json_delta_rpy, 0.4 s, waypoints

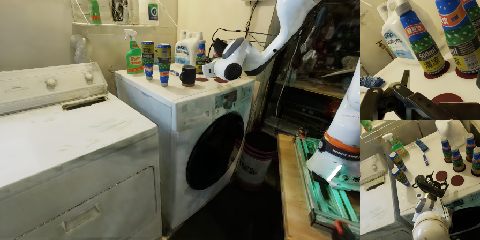R 594 -300 112, 49 -87 -10, -79 -39 -48, 88. Camera 330 718 308, 35 -80 -49, -91 -42 4

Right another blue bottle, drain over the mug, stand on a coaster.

{"arm": {"position": {"x": 18.6, "y": 110.2, "z": 17.1}, "rotation": {"roll": 32.1, "pitch": -33.9, "yaw": -17.8}}}
